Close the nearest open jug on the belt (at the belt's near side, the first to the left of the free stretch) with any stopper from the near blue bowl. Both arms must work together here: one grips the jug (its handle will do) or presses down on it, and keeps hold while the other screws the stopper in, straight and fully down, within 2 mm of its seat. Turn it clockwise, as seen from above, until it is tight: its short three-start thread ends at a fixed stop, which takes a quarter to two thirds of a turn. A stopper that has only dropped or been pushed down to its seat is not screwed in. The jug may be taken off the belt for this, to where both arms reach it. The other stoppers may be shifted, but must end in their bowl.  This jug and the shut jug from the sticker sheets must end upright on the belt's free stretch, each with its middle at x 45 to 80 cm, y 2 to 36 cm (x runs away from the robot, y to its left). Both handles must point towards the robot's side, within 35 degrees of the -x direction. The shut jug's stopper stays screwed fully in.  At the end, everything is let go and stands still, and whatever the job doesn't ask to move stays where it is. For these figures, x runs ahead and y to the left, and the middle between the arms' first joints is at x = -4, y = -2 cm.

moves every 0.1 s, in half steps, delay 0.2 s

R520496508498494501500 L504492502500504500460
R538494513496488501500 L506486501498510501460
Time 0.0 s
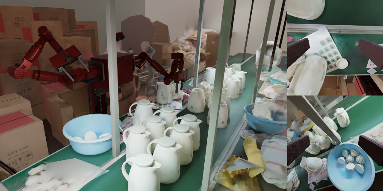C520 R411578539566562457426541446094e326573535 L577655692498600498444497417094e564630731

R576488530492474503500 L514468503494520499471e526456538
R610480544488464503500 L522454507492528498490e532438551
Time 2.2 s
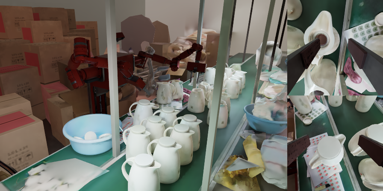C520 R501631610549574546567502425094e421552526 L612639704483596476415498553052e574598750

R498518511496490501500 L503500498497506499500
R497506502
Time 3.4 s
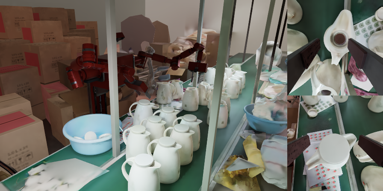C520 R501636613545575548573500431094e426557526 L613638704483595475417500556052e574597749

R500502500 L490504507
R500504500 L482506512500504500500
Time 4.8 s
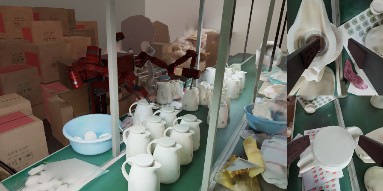C520 R501646613545576547573500431094e430560527 L599655710480595477423500564052e569616760

R500502500500500500460 L499506498500500500460
R500502500500500500460 L500502500500500500460
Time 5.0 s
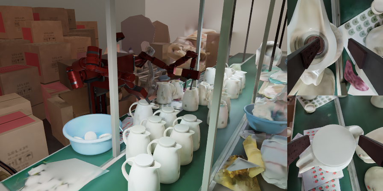C520 R501647613545576547573500431094e430561527 L599656710480595477423500564052e568617761

R498502501500500500460 L500500500500500500464
R498500501500500500460 L500498500500500500479
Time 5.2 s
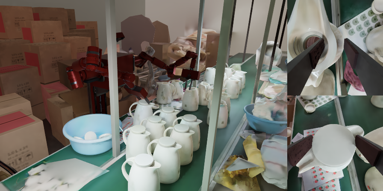C520 R501647613545576547573500431077e430561527 L599656710480595477422499563022e568617761

R500500500500500500460 L500498500500500500479
R500500500500500500460 L500500500500500500479
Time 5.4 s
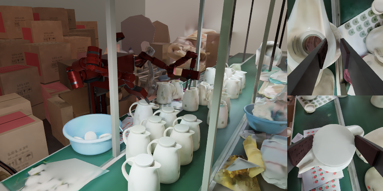C520 R501647613545576547573500431077e430561527 L599656710480595477422499563022e568617761

hold
hold
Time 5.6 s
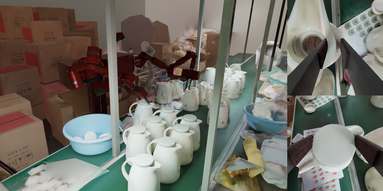C520 R501647613545576547573500431077e430560527 L599656710480595477422499563022e568617761

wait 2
R500490500
R500482500
R508464504
R516448509502502499490
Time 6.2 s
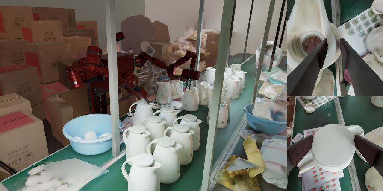C520 R501646613544576547573500431077e430560527 L599656710480595477422499563022e568617761

R551460526502508499490
R585480539500512500490
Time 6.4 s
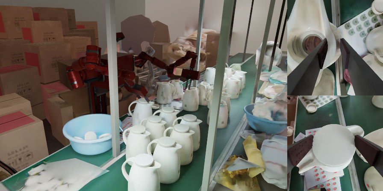C520 R501641615544576547573501431077e430558529 L599656710480595477422499563022e568617761

R598492552500512500490
R602496554500514500490
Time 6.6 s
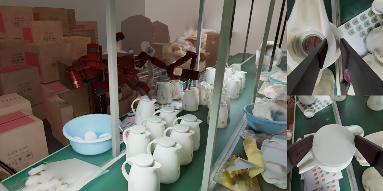C520 R511639617547576545569500428077e435557533 L599656710480595477422499563022e568617761

R602496551500514500490
R602498547500514500490
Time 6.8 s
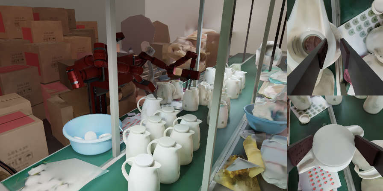C520 R522639622549576542565500424077e442558541 L599656710480595477422499563022e568617761

R598502530502514499490
R594502518502514499490
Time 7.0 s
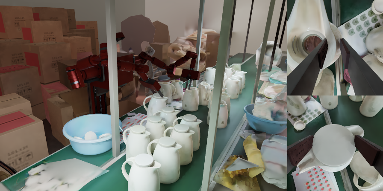C520 R533638627551576539560500420077e449560549 L599656710480595477422499563022e568617761

R594504499500514500490
R592506486500514500490
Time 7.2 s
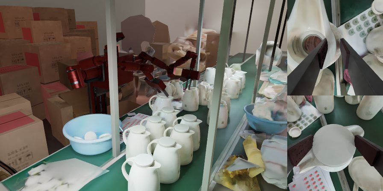C520 R543639629554576537556500417077e454563556 L599656710480595477422499563022e568617761

R587510472501516502490
R583512463501516502490e529558539
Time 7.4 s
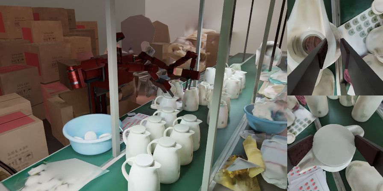C520 R553639627556576533551500414077e458568561 L599656710480595477422499563022e568617761

R568516468503512501490e524556535
R555520475503510501490
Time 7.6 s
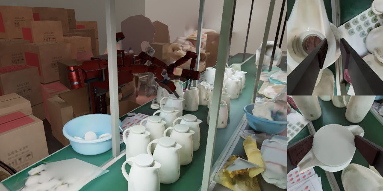C520 R563640622557576530546500411077e460573565 L599656710480595477422499563022e568617761

R536526485500506500490
R518530495
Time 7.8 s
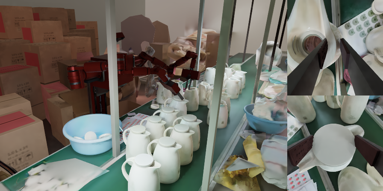C520 R569643618558576528543500410077e462578569 L599656710480595477422499563022e568617761

R509530499
R503526501
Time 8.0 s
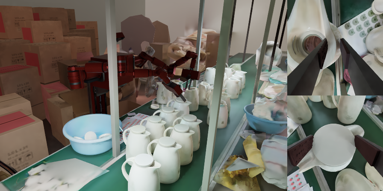C520 R571646618558576527542500409077e463581571 L599656710480595477422499563022e568617761

R500516500
R500512500
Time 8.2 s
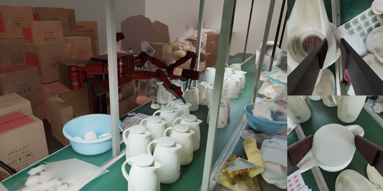C520 R572648618559576528543500410077e464583571 L599656710480595477422499563022e568617761

R500506500
hold
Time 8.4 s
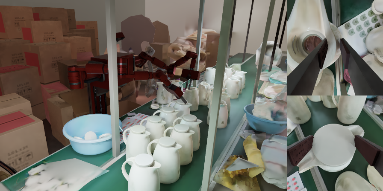C520 R572648618560575528543500410077e464583571 L599656710480595477422499563022e568617761

hold
R497504499
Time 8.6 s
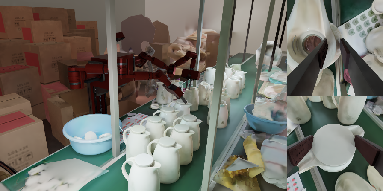C520 R572648618560575528543499410077e464583571 L599656710480595477422499563022e568617761

R497504499
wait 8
R499502498501502502514 L500488500
R499502498501502502513 L500478500
R497504499501502502509 L496458498500502500490
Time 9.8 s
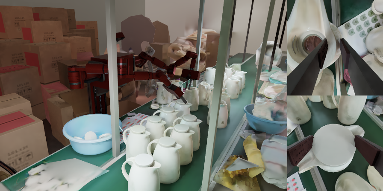C520 R572648618560575528542500409080e464584571 L599656710480595477422499563022e569617760

L492444496500504500490
R499488498 L466454482498520501490
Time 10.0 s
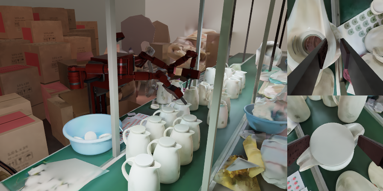C520 R572649618559576528542501409091e464584571 L599652710480596478423499563022e569615760

R496478498 L440470468498534501490
R487454495498498501500 L419484458500544500490
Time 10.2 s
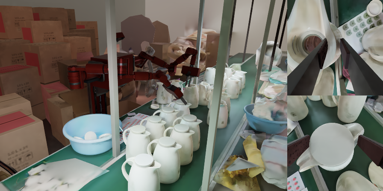C520 R571649618559576528542500409091e464583571 L596647709479595479427499568022e570613758

R479434490 L408494454499550498490
R449442482491484504500e480462449 L403498450500550500490
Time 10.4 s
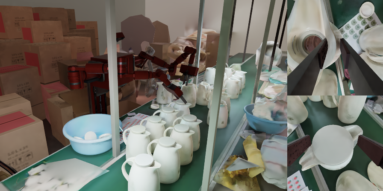C520 R570645618559576528543500410091e463580570 L588645705476595483438499579022e571614754

R423460472483470507500e474468433 L403498450500546500490
R399476462475458510500 L402498445500538500490
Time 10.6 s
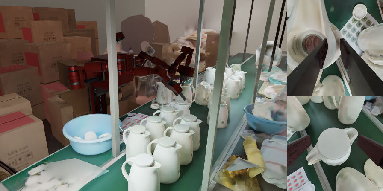C520 R565638617556578529547498412091e461576565 L577645699473595488454499589022e571615750

R379490461471448510500 L403498443500532500490e501500448
R373496458470446513500 L404498437498526501490e500498447
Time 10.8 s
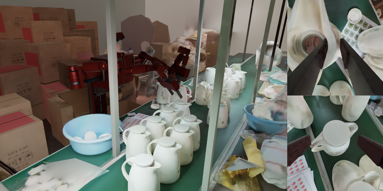C520 R554636614549582530561492421091e458572558 L567645694471595492468499595022e571616744

R374494457470446513500 L405498434498518501490
R374496457470448513500 L402498431500510500490
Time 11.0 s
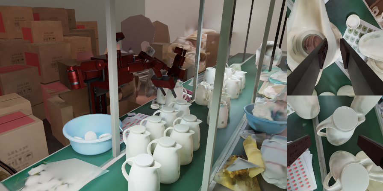C520 R541636609538588529576487437091e454569552 L557644687471595494477499597021e570617738

R373498456473452514500 L403498428
R375498454477454513500 L406498426500498500490
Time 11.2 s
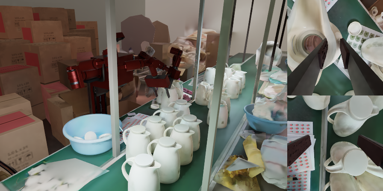C520 R527635605529592526588485455091e450565547 L547644680470595495481499598021e569617730

R377500451480456513500 L408500425500494500490
R379502449483462514500 L412500424497490499490
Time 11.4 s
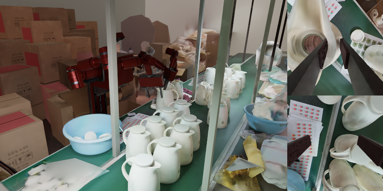C520 R514635601520596522595487473091e446562543 L537644672470595496480498598021e567618722

R378504448484464516500 L415500425497486499490
R378506445488468515500 L420500424500480500490
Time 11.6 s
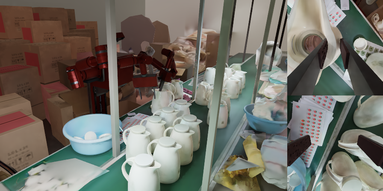C520 R500635596512598518599490489091e441560538 L527644664471595494476499597021e565618713

R380508444491470516500 L422500425500478500490e453506420
R381510443494474516500 L425502425498474501490e449508426
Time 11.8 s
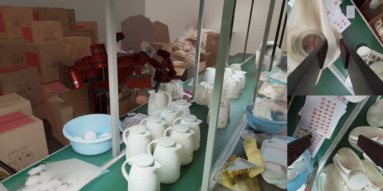C520 R487636590504599514600496502091e436559533 L519645656471595492469499595021e561618705

R381512443496478515500 L424502424498472501490
R382512440497480517500 L428500423500470500490
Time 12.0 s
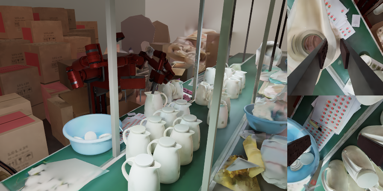C520 R475637584496599512599502513091e430558528 L511645649472595489460499592021e556618698

R382512440497480517500 L428500423500470500490
R395524445498482511500 L428502426499470498490
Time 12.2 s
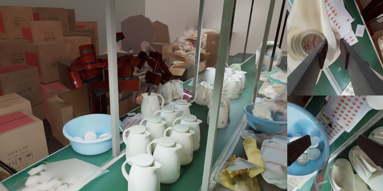C520 R462639578490599510597508521091e423559523 L504645640474595486449499586021e551618691

R408536449498486508500 L428502426499470498490
R426554458499492503500 L439506435498476501490
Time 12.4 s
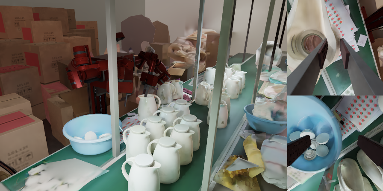C520 R450641572484598508595513528091e416560519 L496646632476596483440499580021e545616684

R441568463501494497500 L447510444498480501490
R460586469502498489500 L465520463500486500490
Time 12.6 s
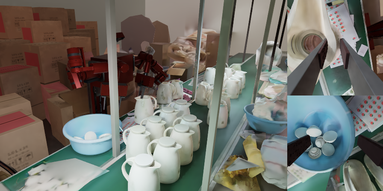C520 R442646567483598507594515532091e409563515 L489646625478595480433500574021e540615680

R474598476502504484500e440532476 L478526479500492500490
R480590482502504484500e450524483 L492530491
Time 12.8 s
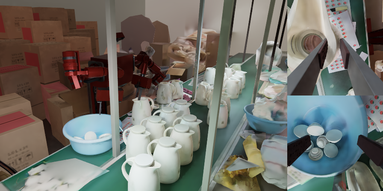C520 R438655563486599507594511533091e403567512 L485648621479595479429500570021e536616677

R484578484503504486500 L496528498
R489554491502502492500 L500520500
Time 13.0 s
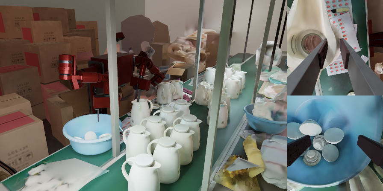C520 R436665561492599507595505532091e397570509 L484651620479595479427500568021e535617677

R492534496501502494500 L500512500
R499514498 L500504500
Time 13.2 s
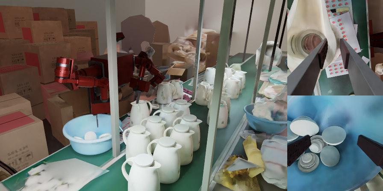C520 R434671560496600508595502531091e394572508 L484654620479595479427500568021e535619678

R499504498e501492502
Re504490502
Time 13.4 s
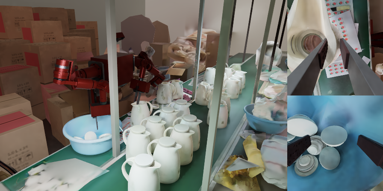C520 R434673560497600508595500531091e393573508 L484654620479596479427500568021e535619678

hold
hold
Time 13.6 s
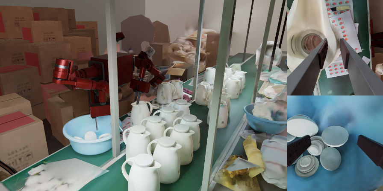C520 R434673560497600509595500530091e392573508 L484654620479595479427500568021e535619678

hold
R499508503500498500500 L500500500500500500530
